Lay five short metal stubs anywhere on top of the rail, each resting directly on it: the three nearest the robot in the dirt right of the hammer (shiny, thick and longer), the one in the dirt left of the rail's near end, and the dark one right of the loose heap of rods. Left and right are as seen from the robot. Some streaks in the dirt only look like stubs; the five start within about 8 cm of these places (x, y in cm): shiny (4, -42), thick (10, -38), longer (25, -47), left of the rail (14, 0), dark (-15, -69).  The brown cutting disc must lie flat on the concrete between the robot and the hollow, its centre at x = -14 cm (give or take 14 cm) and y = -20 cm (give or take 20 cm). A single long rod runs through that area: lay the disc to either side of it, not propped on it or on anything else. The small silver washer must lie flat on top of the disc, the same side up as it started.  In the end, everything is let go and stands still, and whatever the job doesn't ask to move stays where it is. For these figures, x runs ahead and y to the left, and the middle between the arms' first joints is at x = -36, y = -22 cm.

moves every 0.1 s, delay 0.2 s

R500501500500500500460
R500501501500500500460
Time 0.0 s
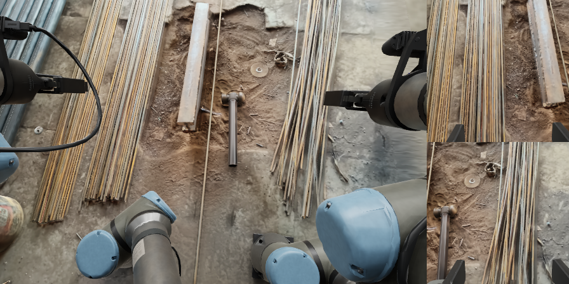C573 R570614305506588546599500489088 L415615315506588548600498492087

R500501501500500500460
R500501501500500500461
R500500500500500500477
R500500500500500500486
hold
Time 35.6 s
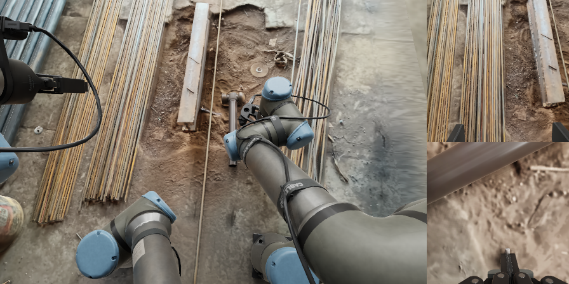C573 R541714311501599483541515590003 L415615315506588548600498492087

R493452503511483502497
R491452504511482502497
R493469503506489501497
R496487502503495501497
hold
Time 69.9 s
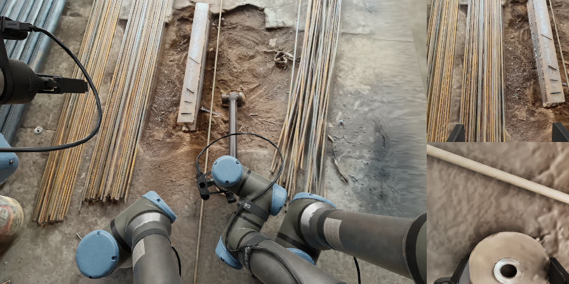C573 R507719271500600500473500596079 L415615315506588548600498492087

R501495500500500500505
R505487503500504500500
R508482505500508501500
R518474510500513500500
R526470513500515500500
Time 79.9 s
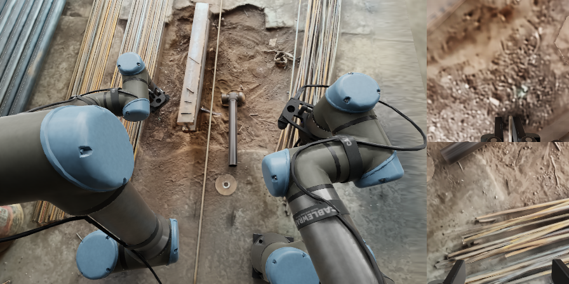C573 R560671296500600500551500586087 L432722350498600497433496426013

L500501499499500500487
hold
hold
hold
hold
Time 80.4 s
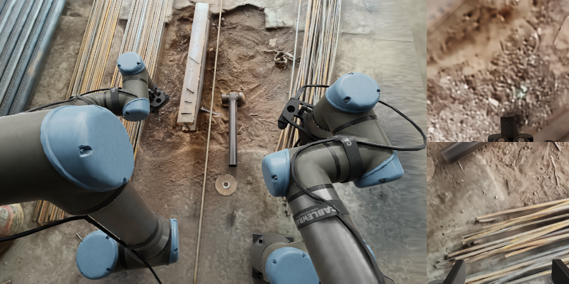C573 R560671296500600500551500586087 L432722349497600497433496426002

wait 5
L502499499
L504497499
L510491499500495500498
L515485500500490500498
L522473505501483500498
L526465508501480500498
L525460514501477500498
L521461517501477500498
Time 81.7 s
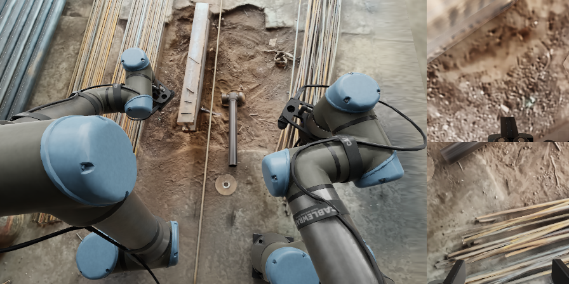C573 R560671296500600500551500586087 L438716350498600496444496417002

L517462521501477500498
L517463523501478501498
L519465524501478500498
L522467524501478500498
L515481514501485500498
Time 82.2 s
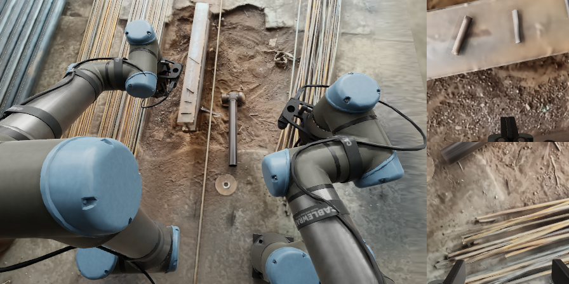C573 R560671296500600500551500586087 L447699358499600497477497403002

L507492506500494500498
hold
hold
hold
hold
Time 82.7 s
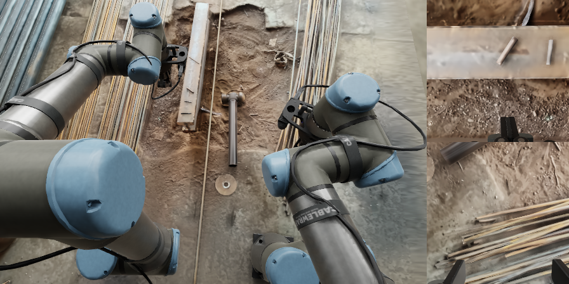C573 R560671296500600500551500586087 L451693363500600498493498400002

L502499502500498501498
L507500506500494501498
L514501512501489500498
L520502517501485500498
L526503520501481500498
L530503522501478500498
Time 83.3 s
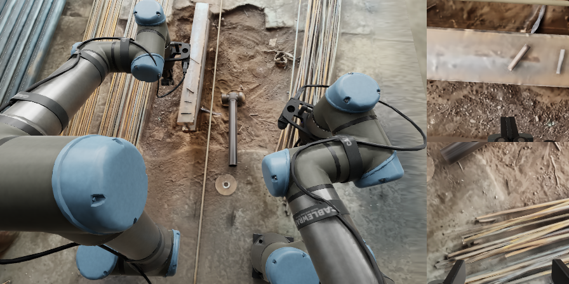C573 R560671296500600500551500586087 L454693365499600498502498400002

L533504522501477500498
L534504521501477500498
L532505519500478500498
L528505516500481500498
L523505512500485500498
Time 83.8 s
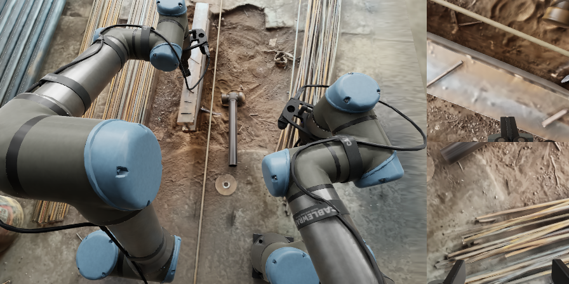C573 R560671296500600500551500586087 L468694375499600500536500407002

L515503507501491500498
L507502503500496500498
L502500501
hold
hold
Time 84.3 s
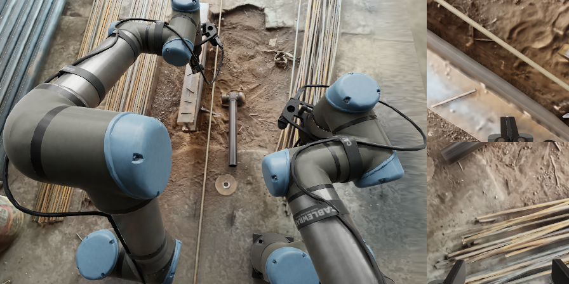C573 R560671296500600500551500586087 L475696380500600500551500414002

hold
L500501500
L500502500
L499503500
L499503500
L499503499
L499504500
L498504500
L498504500
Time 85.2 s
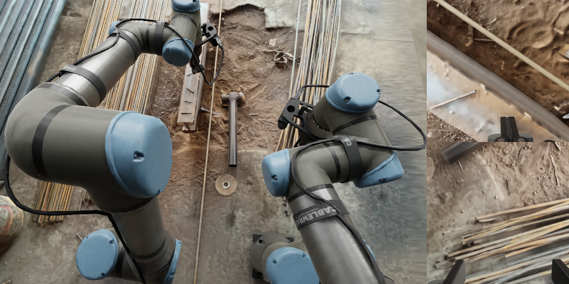C573 R560671296500600500551500586087 L475696380500600500551500414002

L498504499
L499504499
L499504500
L499503500
L499504500
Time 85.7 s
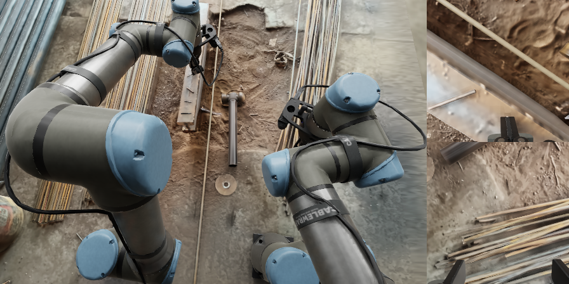C573 R560671296500600500551500586087 L475697380500600500551500414002

L499503500
L499504500
L499504499
L499504499
L499504499
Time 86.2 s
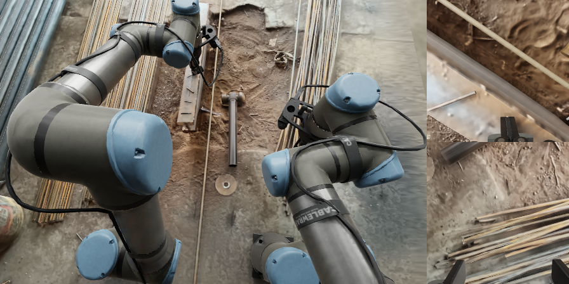C573 R560671296500600500551500586087 L475698380500600500551500414002

L500500500
hold
L500499499
hold
hold
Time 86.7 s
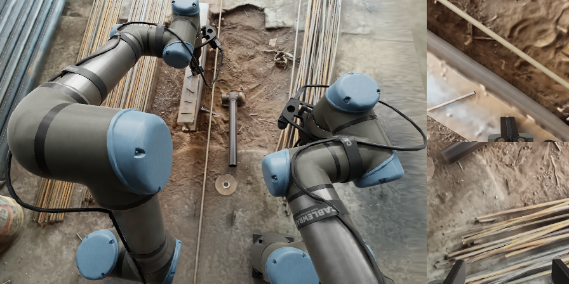C573 R560671296500600500551500586087 L475699380500600500551500414002

L500500500500500500540
L500499500500500500540
L500499500500500500540
L500499500500500500540
L500495500500500500528
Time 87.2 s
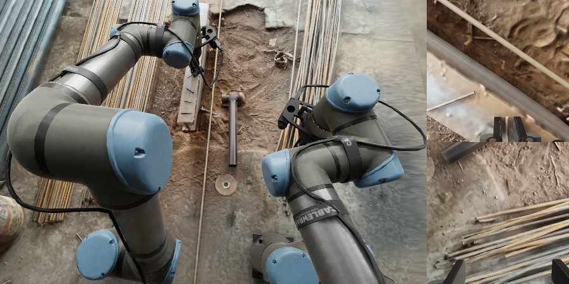C573 R560671296500600500551500586087 L475699379500600499551500414021

L500491500500500500516
L497479500501492500500
L495470499501483500500
L495476500501485500500
L498490500500494500500
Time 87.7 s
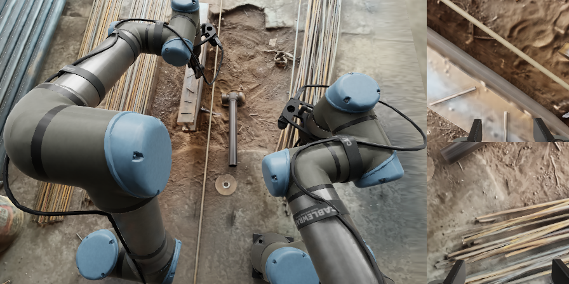C573 R560671296500600500551500586087 L474695379500600500556500417056

hold
hold
L494501502500497500500
L477503506500491500500
L451507511500482500500
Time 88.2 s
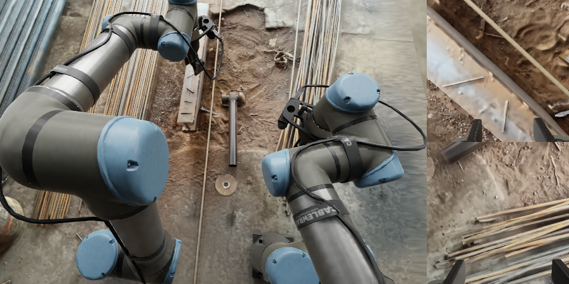C573 R560671296500600500551500586087 L473690379500600500563500422056

L425511513500473500500
L402514512500464500500
L383516507500457499500
L367518499500451499500
L357519487500447500500
